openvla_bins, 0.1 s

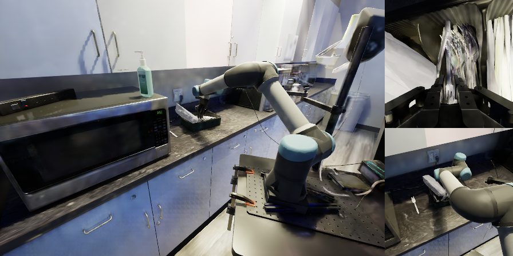R 63 -100 1305, -24 92 30, 88 8 46, 14. Camera 519, 0 -91 -41

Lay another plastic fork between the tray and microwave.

127 130 129 128 128 128 43
